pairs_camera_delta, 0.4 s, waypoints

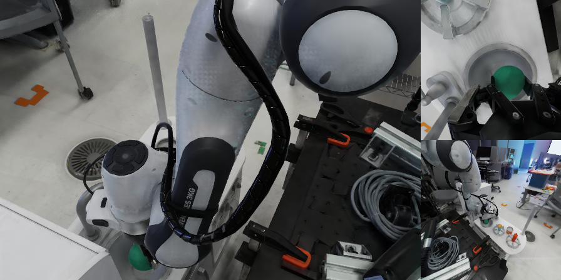R -142 247 829, -4 65 76, 65 59 -47, 54. Camera 820, 0 -65 -76

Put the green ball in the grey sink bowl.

position x=-14 y=+21 z=+26 rotation rx=-0.2 ry=-1.8 rz=+1.2 grip=-40
